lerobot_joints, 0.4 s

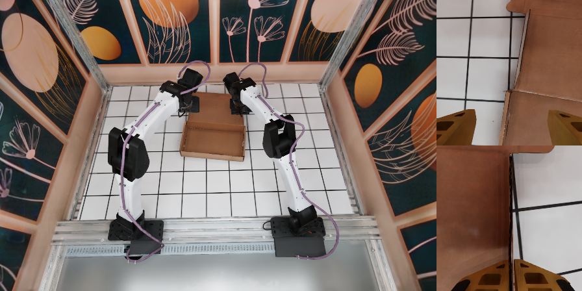R joints 26 144 135 -69 18 26, 508 -130 74, 30 -20 -93, -10 -98 18, 1. L joints -28 116 108 -56 -19 -25, 456 123 187, 52 9 -85, 3 -100 -9, 55. Camera -167 2 965, 49 -1 -87, -2 -100 0
{"right_j1.pos": 26.3, "right_j2.pos": 144.3, "right_j3.pos": 135.4, "right_j4.pos": -68.9, "right_j5.pos": 18.0, "right_j6.pos": 26.2, "right_grip.pos": 1, "left_j1.pos": -27.7, "left_j2.pos": 115.6, "left_j3.pos": 108.3, "left_j4.pos": -56.5, "left_j5.pos": -18.9, "left_j6.pos": -24.8, "left_grip.pos": 59}

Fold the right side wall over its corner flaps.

{"right_j1.pos": 27.5, "right_j2.pos": 135.4, "right_j3.pos": 120.0, "right_j4.pos": -56.8, "right_j5.pos": 21.1, "right_j6.pos": 26.7, "right_grip.pos": 0, "left_j1.pos": -27.7, "left_j2.pos": 115.6, "left_j3.pos": 108.3, "left_j4.pos": -56.5, "left_j5.pos": -18.9, "left_j6.pos": -24.8, "left_grip.pos": 60}
